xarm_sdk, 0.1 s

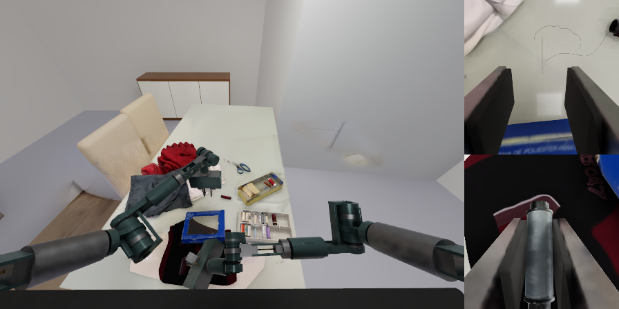R 291 152 61, 24 57 -79, 92 -38 1, 14. L 601 122 75, -1 0 -100, -4 -100 0, 30. Base. Camera 104 0 780, 76 -1 -66, 0 -100 0
right.set_servo_cartesian([291.2, 152.4, 60.8, 179.3, -38.0, 67.8])
right.set_gripper_position(148)
left.set_servo_cartesian([601.5, 122.3, 74.9, 179.9, 0.5, -2.0])
left.set_gripper_position(315)
base.move(0.0, 0.0, 0.0)

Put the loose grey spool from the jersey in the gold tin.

right.set_servo_cartesian([292.5, 152.8, 63.5, 179.6, -38.1, 67.3])
right.set_gripper_position(89)
left.set_servo_cartesian([601.6, 122.5, 75.0, 179.9, 0.4, -2.1])
left.set_gripper_position(319)
base.move(-0.1, 0.0, 0.0)
